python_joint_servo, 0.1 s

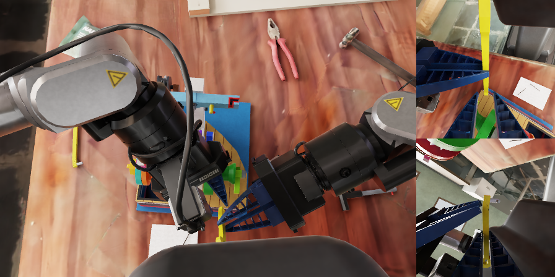R joints -67 -86 75 -120 15 -54 137, 199 -40 257, -35 89 -30, -74 -46 -48, 8. L joints -90 52 -66 -102 -50 -74 8, 237 -27 225, -47 -45 -76, -34 89 -31, 24. Camera 134 -7 775, 37 -3 -93, -7 -100 0
right.servo_j([-1.171, -1.499, 1.304, -2.096, 0.265, -0.947, 2.386])
right.gripper.move(0.008)
left.servo_j([-1.572, 0.902, -1.160, -1.787, -0.864, -1.294, 0.143])
left.gripper.move(0.024)

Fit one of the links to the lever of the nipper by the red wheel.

right.gripper.move(0.000)
left.servo_j([-1.575, 0.900, -1.175, -1.800, -0.868, -1.276, 0.140])
left.gripper.move(0.023)
